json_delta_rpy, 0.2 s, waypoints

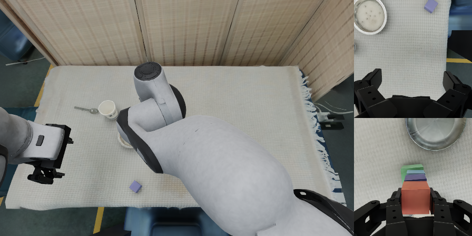R 532 22 148, 0 0 -100, -98 18 0, 33. L 332 256 319, 2 -1 -100, -100 -2 -2, 85. Camera 240 -74 858, 40 3 -91, 7 -100 0

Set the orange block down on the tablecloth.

{"right": {"position": {"x": -2.0, "y": -4.0, "z": 16.7}, "rotation": {"roll": 0.0, "pitch": 0.1, "yaw": 0.0}, "grip": 0.00}}
